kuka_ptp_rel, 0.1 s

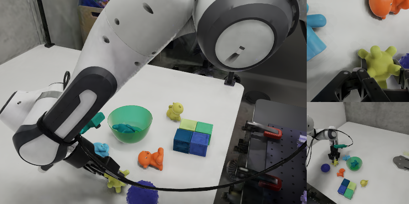R joints 24 67 -11 -71 4 101 -70, 535 133 40, -55 -28 -79, -84 15 53, 44. Camera 259 519 640, 31 -75 -59, -93 -38 0

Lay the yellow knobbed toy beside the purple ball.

PTP_REL {A1 -0.10, A2 0.00, A3 0.10, A4 -0.01, A5 0.03, A6 -0.01, A7 0.16}
GRIP(5.3)
